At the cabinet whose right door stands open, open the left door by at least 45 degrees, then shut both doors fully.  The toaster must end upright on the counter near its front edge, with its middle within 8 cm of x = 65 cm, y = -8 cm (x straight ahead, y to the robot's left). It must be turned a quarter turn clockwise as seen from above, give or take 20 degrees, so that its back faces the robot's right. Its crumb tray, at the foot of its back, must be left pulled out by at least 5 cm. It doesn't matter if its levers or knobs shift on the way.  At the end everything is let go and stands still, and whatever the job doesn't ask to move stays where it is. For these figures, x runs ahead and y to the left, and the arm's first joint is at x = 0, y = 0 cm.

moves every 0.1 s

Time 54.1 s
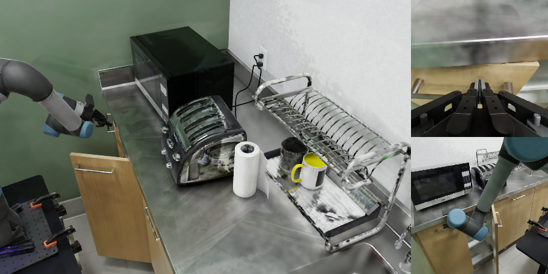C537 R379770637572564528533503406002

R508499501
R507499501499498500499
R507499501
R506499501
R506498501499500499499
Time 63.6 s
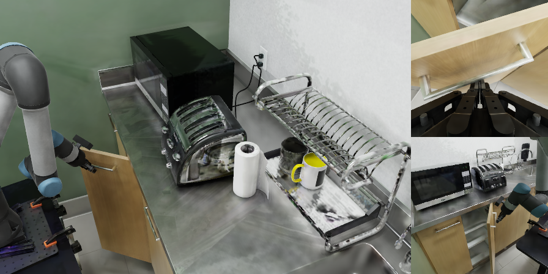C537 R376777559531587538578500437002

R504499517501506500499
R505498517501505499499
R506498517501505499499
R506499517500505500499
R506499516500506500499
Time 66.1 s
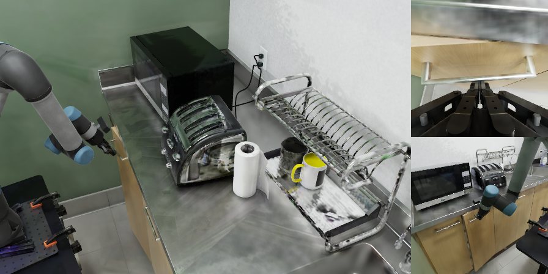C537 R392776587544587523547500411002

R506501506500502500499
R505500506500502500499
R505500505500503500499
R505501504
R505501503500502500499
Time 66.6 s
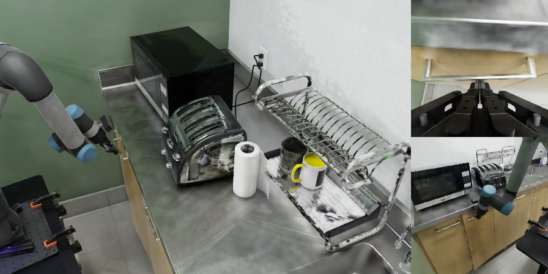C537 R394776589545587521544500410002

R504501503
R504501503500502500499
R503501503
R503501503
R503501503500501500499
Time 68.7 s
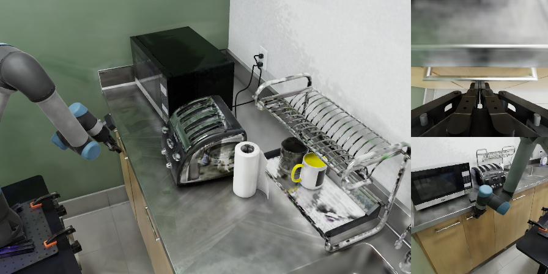C537 R397776592546587519539500408003

R490495496500500500540
R488494495500500500540
R489491496500500500540
R490489496500500500540
R491488496500500500530
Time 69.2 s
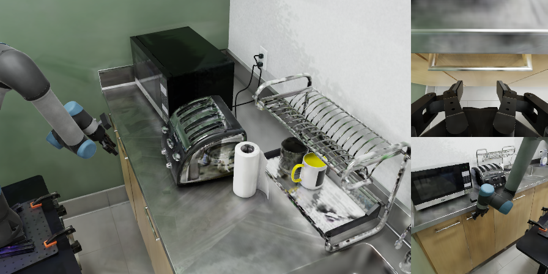C537 R393773590546587519539500408059

R493487497500500500517
R494485498500500500505
R495485498
R496484498
R498484499
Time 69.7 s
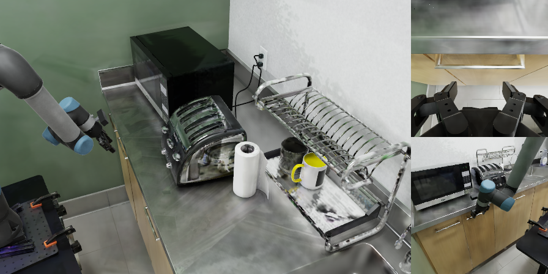C537 R391767589546587519539500408070

R498484500
R499484500
R499483500
R500483500
R500483500
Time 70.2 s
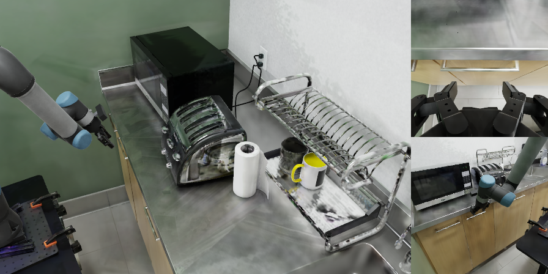C537 R391761589545587519539500408070

R500482500
R500483500
R500483501
R501483501
R501483501
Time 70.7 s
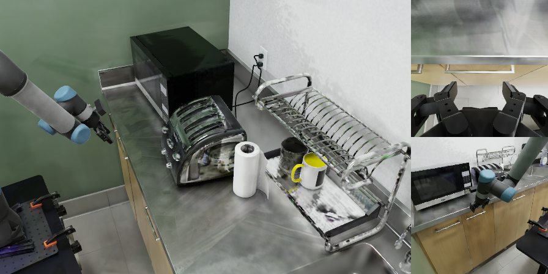C537 R391755589545587519539499408070

R501483501
R500482501
R500482501
R500488501
R501494501
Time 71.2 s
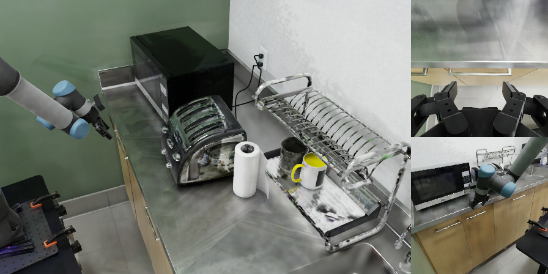C537 R391749589545587519539500408070

R501497501
R501497501
R500497501
R500497501
R500498500
hold
R507497497
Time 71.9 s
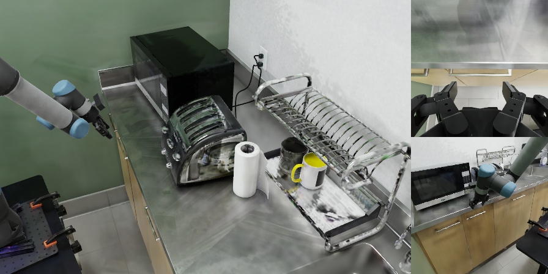C537 R391749589546587519539500408070

R525491489499501501500
R551482476498502502500
R575472460497502503500
R590463443497502503500
R597456425498502504500
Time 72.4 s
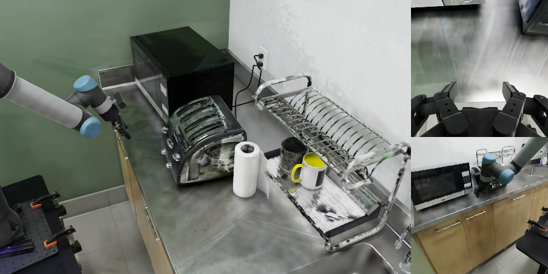C537 R419738573543589515537498407070

R597451410499503504500
R589448399500503503500
R576447395
R560449397501502501500
R544455408
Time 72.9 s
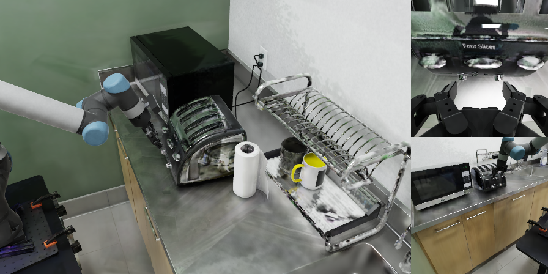C537 R455715528540591513533499406070

R529464427
R516477453
R507490479
R502498495
hold
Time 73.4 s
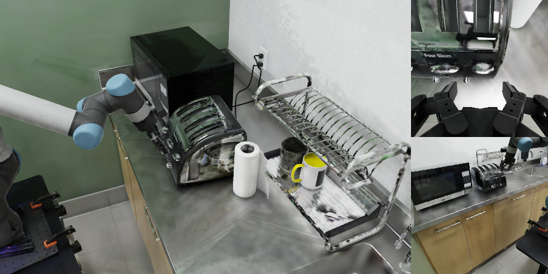C537 R461708513540591513533499405070

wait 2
R510516501501501500500
R526547504
R531560505
R519542504
R504514501
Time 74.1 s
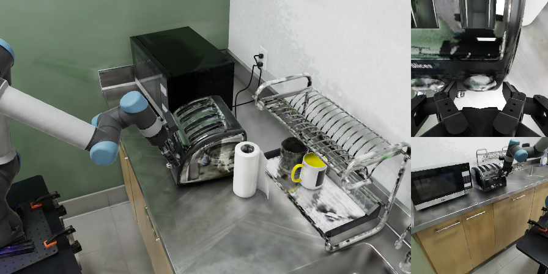C537 R469723514540591514532500405070

R499502501
R499502500
R499502500
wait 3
R499501500500500500460
R499501500500500500460
R500501500500500500460
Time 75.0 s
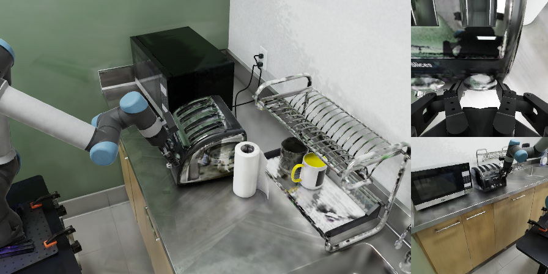C537 R469723514540591514532500405049

R500500500500500500460
R500500501500500500460
R500500501500500500460
R500500501500500500460
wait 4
R500498501
R500497501
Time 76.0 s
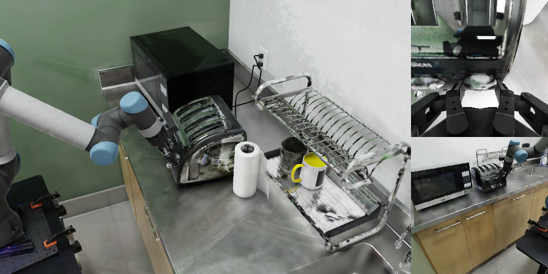C537 R469723514540591513532500405047

R500495501
R500494501
R500493501
R501492500
R501492500
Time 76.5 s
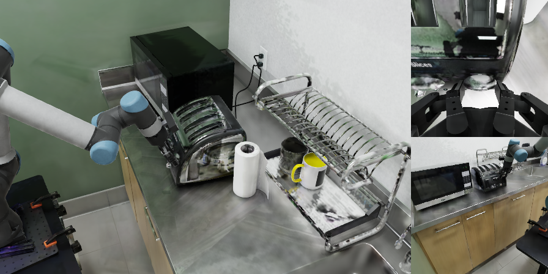C537 R468723514539591513532501405047

R502492500
R502492500
R502492500
R502492500
R502494500
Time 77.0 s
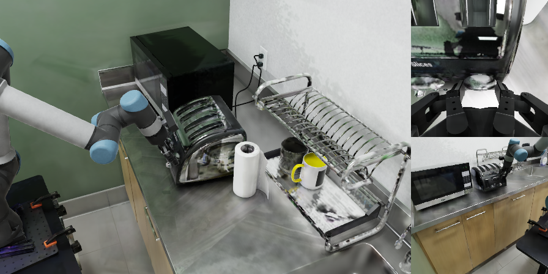C537 R468723514539591514532501405047

R502495500
R502496500
R501496500
R501497500
hold
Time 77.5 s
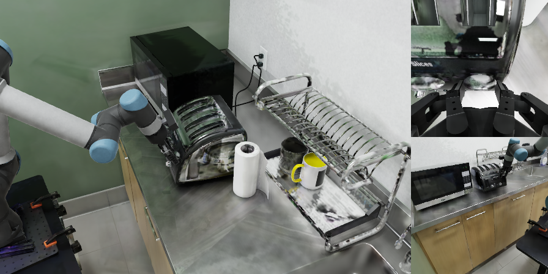C537 R469721514540591514532500405047

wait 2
R500499500
R499499500
R497500501500501499490
R496500502500502500490
R493501503500503500490
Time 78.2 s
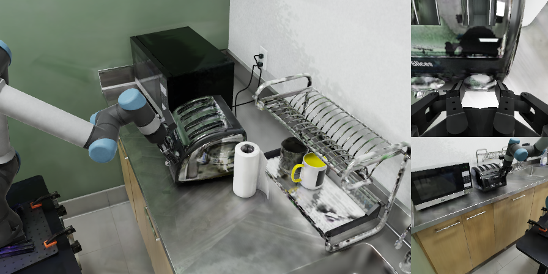C537 R468721515541590513531500405047

R492501503500503500490
R490502503500503500490
R490502503500504500490
R488502503500504501490
R486502503500505501490
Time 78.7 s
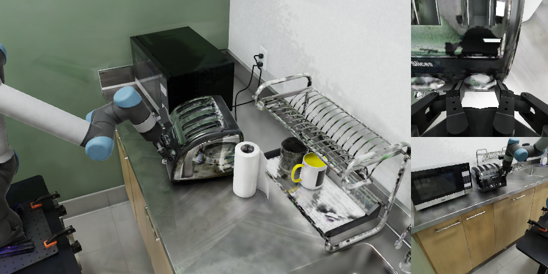C537 R464721516541590511526500403047

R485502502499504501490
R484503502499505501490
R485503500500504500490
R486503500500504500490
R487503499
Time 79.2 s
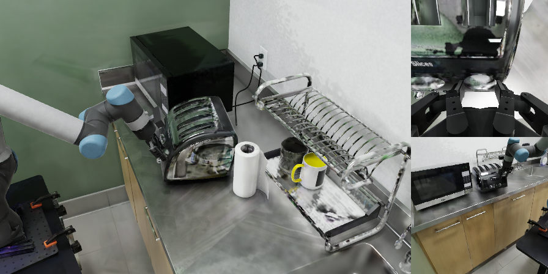C537 R458721517542590508520500402047

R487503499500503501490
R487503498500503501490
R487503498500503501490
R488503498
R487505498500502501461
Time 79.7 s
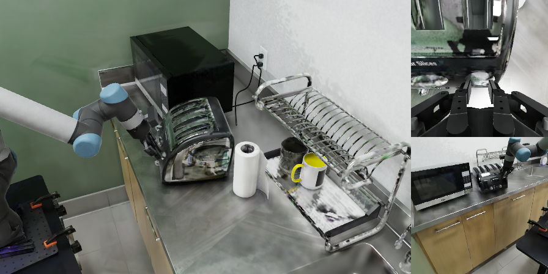C537 R454720517543590507516500401022

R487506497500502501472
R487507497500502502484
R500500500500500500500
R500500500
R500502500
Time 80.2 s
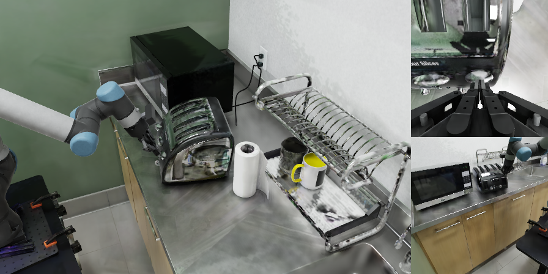C537 R453717516545589506515499401002

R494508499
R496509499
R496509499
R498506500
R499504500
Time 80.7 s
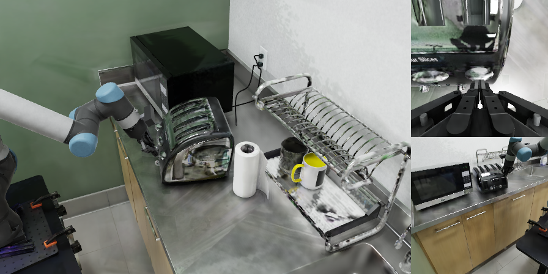C537 R452719516544590506515499401002

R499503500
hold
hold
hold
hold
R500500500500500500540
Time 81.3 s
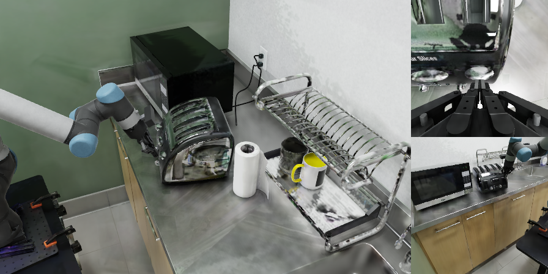C537 R452719516543590506515499401003

R500500500500500500540
R500500500500500500540
R500500500500500500540
R500500500500500500540
R500500500500500500530
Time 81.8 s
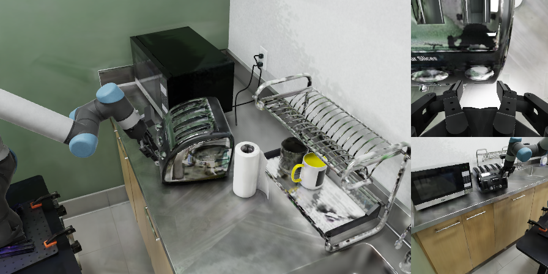C537 R452719516543590506515499401059

R500500500500500500517
R500500500500500500505
hold
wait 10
R505504501
R514511503500497502500
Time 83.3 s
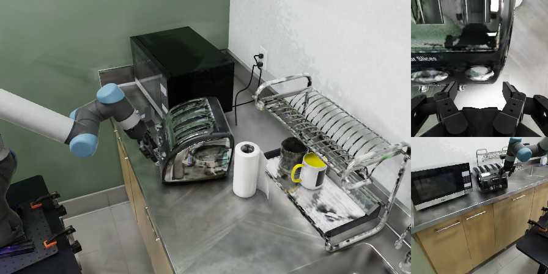C537 R453720516543590506515500401070

R518514505500496502500
R513508503500497501500
R505501501
R502498500
R501498500
R501498500
R501498500
R501498500
R501498500
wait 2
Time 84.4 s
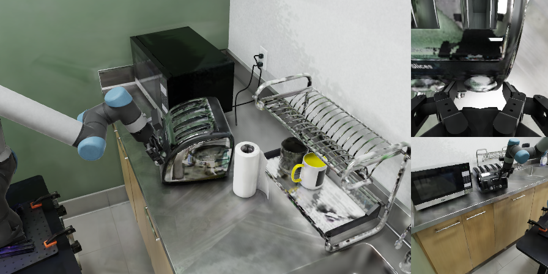C537 R457723517542591508518500402070

R500499500500500500460
R500499500500500500460
R500499500500500500460
R500499500500500500460
R500500501500500500460
